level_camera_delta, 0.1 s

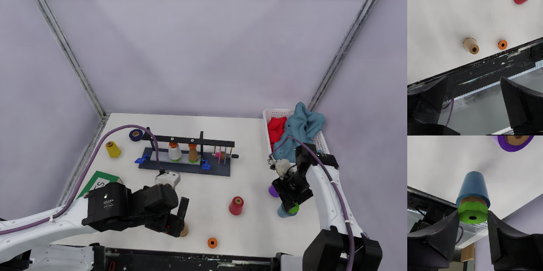R 316 713 267, -5 100 5, 89 3 45, 46. L -104 636 188, 32 87 37, 92 -19 -35, 90. Camera 849, 0 77 63, 100 0 0

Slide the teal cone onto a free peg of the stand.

R453476521524501518456 L517493512499518471501
